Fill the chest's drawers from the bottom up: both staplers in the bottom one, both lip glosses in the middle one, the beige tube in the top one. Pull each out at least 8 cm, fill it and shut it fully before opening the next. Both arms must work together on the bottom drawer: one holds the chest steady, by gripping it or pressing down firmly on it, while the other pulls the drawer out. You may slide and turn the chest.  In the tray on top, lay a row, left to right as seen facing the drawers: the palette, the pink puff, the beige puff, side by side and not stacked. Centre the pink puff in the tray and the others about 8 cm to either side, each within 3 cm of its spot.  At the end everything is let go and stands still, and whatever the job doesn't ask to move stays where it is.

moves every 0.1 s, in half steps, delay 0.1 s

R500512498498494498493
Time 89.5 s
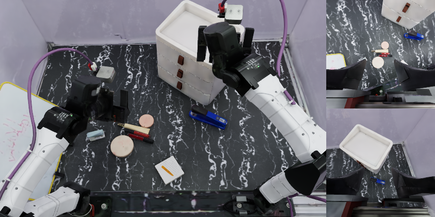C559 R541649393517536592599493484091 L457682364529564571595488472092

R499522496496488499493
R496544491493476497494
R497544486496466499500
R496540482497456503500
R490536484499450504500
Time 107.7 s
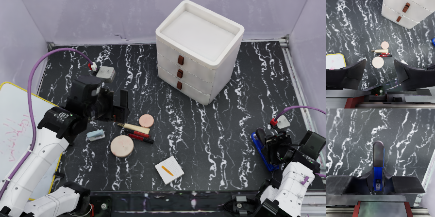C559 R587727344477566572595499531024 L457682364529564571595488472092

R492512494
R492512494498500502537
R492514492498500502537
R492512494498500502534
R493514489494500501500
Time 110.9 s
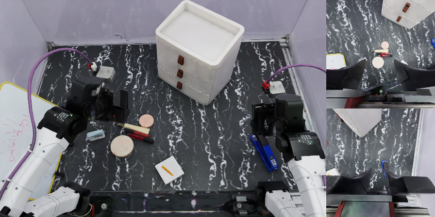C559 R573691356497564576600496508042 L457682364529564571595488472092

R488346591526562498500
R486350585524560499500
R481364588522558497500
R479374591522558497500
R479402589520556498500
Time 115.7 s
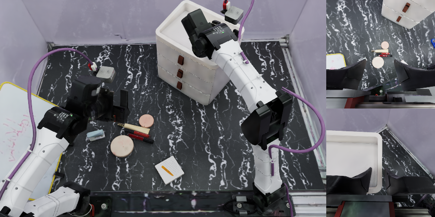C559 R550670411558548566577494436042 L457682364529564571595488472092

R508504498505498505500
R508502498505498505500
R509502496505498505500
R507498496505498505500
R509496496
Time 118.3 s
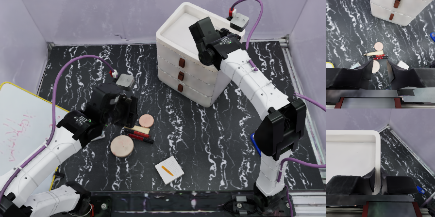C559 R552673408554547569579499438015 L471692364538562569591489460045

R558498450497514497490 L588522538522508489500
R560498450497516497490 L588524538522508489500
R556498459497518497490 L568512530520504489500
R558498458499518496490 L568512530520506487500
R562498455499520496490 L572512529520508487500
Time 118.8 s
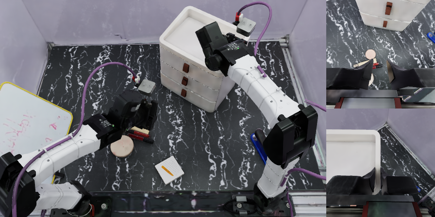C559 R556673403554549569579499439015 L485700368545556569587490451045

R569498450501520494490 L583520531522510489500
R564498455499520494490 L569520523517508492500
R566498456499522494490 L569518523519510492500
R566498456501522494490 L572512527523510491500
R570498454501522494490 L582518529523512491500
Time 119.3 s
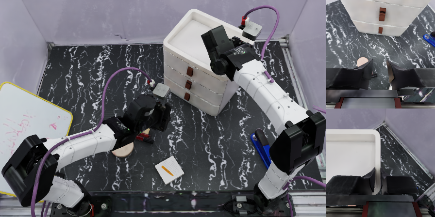C559 R559673399554550568579499438015 L498706371552550570583490445045

R568498456501522494490 L568516520519510494500
R570496456501524494490 L568512522521510491500
R568498456501524494490 L576502526524512488500
R570498454503524493490 L589506529524514488500
R566498456502524491490 L575502524521512491500
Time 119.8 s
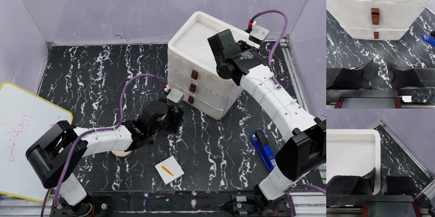C559 R563673394554550567578500437015 L510715373558545568578493438045

R570498454500524492490 L582490527522512487500
R570498454500524492490 L588482527525514484500
R573498453502524491490 L601490529525516484500
R578498446502526491490 L598502525524518486500
R580498445500526492490 L588500519522516487500
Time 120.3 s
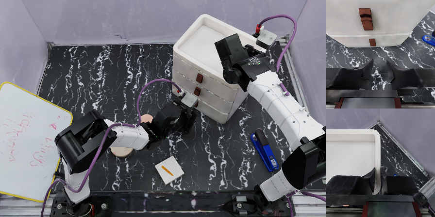C559 R568673390555550567577500436015 L523722377563539567574496433045

R574498448500526492490 L578490517520516487500
R573496451502526491490 L567480516518512488500
R570498454502524491490 L556476512516512488500
R568498454502524491490 L545478508514510491500
R564498457502524491490 L538482504512508491500
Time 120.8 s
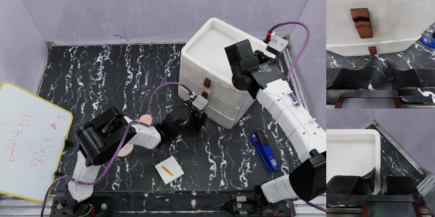C559 R574673384557550565575500434015 L533726380568533565569499428045

R556498467502522491490 L531482503511506493500
R551498470502522491490 L529480500508506492500
R551500470502522491490 L525478501507506494500
R552500468502522491490 L523478501506504492500
R556500465502524491490 L521480501507504494500
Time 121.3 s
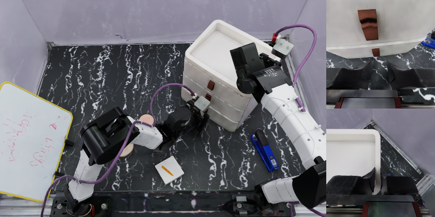C559 R576673381558550564575500433015 L535726380569531565568500427045

R554500467502524491490 L518482500507504494500
R549500473500524492490 L516484500505504495500
R546500475502522491490 L510488500
R544500478502522491490 L506494501
R544500478502522491490
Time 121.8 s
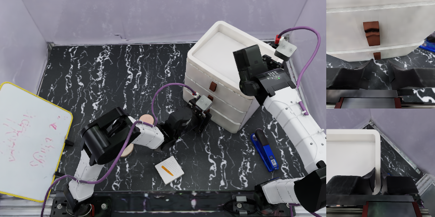C559 R578673380558550564574500433015 L537724380571528564567500426045

R544500478502522491490
R540500479502522491490
R539500481500520492490
R535500484500520492490
R532500487500518492490
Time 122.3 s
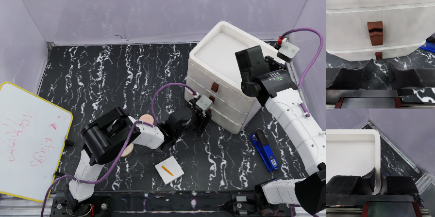C559 R580673378559550563573500431015 L537724380572527564567500426045

R524500490500514492490
R517498494500510492490
R510500498501506494490
R504500501
hold
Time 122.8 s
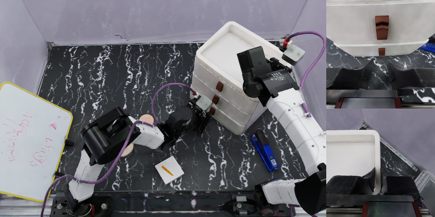C559 R583673376565549559567500426015 L537724380572527564567500426045

R499500504
R499500504
hold
hold
hold
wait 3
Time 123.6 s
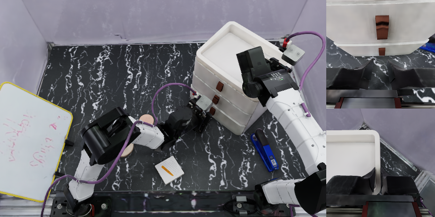C559 R583673376565548558567499426015 L537724380572527564567500426045

hold
hold
hold
R498500502 L509498504
R500500500 L518494506
R500500500500500500490 L518494506
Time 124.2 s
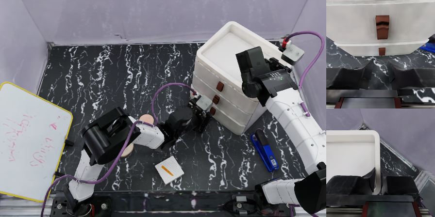C559 R584673376566547558567498426015 L538723381572527564567500426045

L518498506
L512502506
L512504510498496502500
L512504510
L511504512
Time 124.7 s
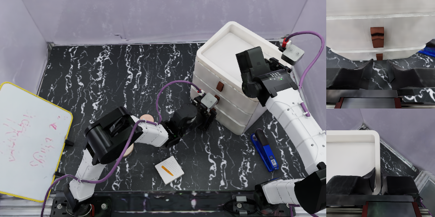C559 R584673376566547558567498426015 L542722382573527563566500425045

L509506514
L501506512
L498506509
L494504508
L494502508
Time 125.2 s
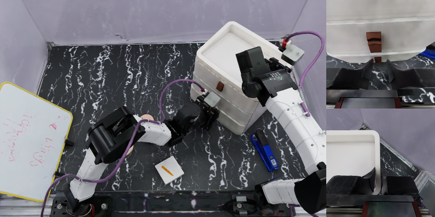C559 R584673376566547558567498426015 L544722382573527563566500425045

L494502508
L494502508
L495502507
L495500507
L497500505
L497500503
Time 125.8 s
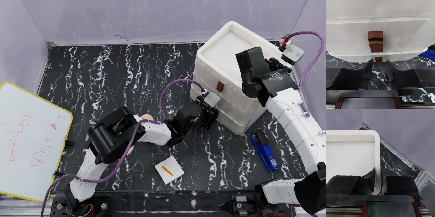C559 R584673376566547558567498426015 L544722383572527564567500426045

hold
hold
L498500502500500500460
L498500500500500500460
L500500500498500500467
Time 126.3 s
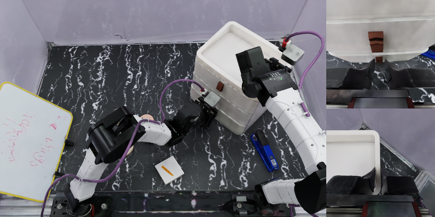C559 R584673376566547558567498426015 L544722383571527565567500426026

L502500498500502500481
L502500498500502500481
L502500498500502500481
L492500490
L483500481
L463500465
L445500449
L430500434
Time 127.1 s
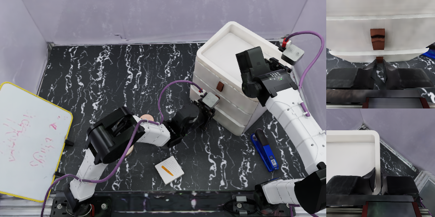C559 R584673376566547558567498426015 L542722382572526565567499426020

L425500429
L441500448
L441498448
L443498449
L444498451
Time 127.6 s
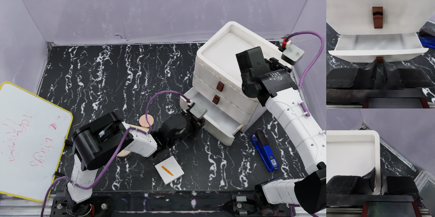C559 R584673376566547558567498425015 L532723372572527564567499426020

L449496454
L455496463
L457496465
L462496468
L467496473
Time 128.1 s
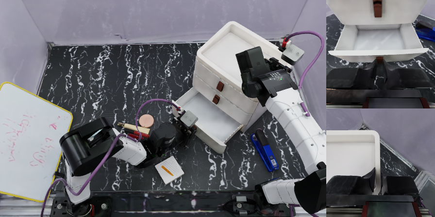C559 R584673376566547558567498425015 L523723364572528564567499426020

L470494476
L473494481
L475494481
L475494481
L473494481
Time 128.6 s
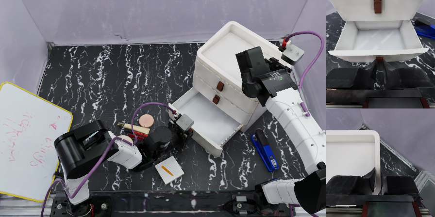C559 R584673376566547558567498425015 L521723361572528564567499426020

L475494481
L478494486
L483494489
L486494491
L486494491
L484494491
L486494491
L486494491
L486494491
L486494491
L484494491
L486494491
L484494491
L486494491
R498500500500500500532 L484494491502498502521
R498500500500500500532 L484494491502498502521
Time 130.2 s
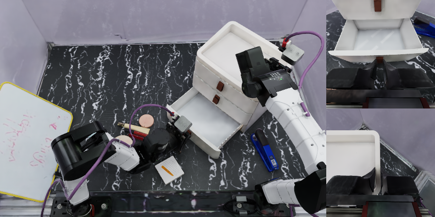C559 R584673376567547558566498425016 L519723360572528564567499425020

R498500500500500500528 L486494491502498502520
R480508504498492509500 L492490494
R475510508498490511500 L499492496
R475510508498490511500
R477510507498490511500
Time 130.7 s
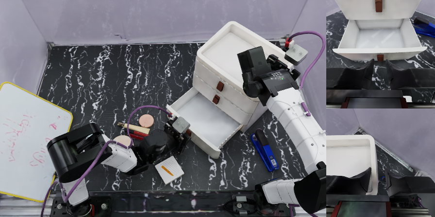C559 R587672375571544555563495422046 L517722359571528565567500426039

R474496504498486509500 L488500492498502502517
R475480499497480507500 L478498484497504505516
R474452492497470505500 L452494486494510512512
R474424483497460503500 L433488495491514514500
R471414472498456502538 L418488502488516519500
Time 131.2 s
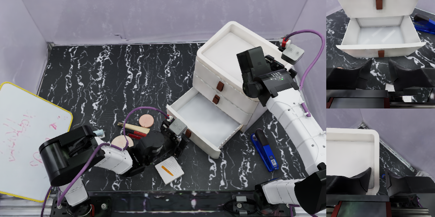C559 R584672375565549559569495428046 L513720357571530564566501425055

R473416461502456502538 L408494510486518522500
R475434454500456498528 L410506502483520526500
R476456448497458497500 L412518493480526529500
R476466446495458497500 L411522487478526530500
R475474442496460499500 L411520487476528530500
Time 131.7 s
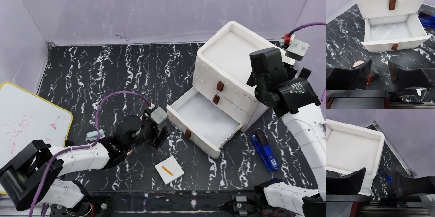C559 R579662368549550572584495446083 L495713361571537560563505422055

R479484453498468498500 L437516485479524523500
R484500458496470499500 L442506488480526521500
R487516462493470497500 L441496491482528518500
R491530459489468496500 L425488494482528518500
R491522469493472497500 L438486498485522514500
